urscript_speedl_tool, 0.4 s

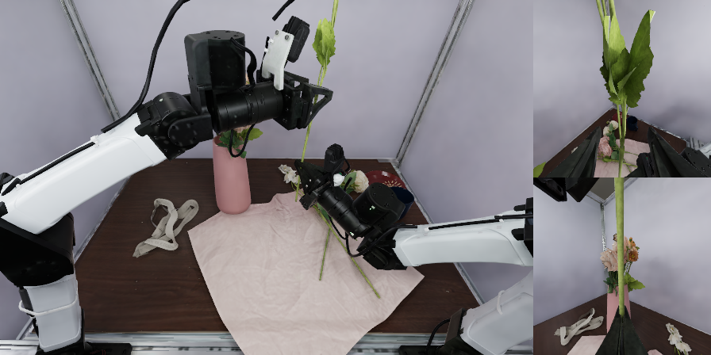R 77 343 455, -62 -32 71, 75 0 66, 1. L 84 164 436, 84 2 55, 55 4 -84, 58. Camera 667, 0 64 77, 100 -1 0

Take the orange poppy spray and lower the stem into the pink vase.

speedl(in_tool([0.000, 0.000, 0.000, 0.00, 0.00, 0.00]), a=5) # right
rq_move(255) # right
speedl(in_tool([-0.001, 0.000, 0.019, 0.02, -0.01, 0.00]), a=5) # left
rq_move(97) # left
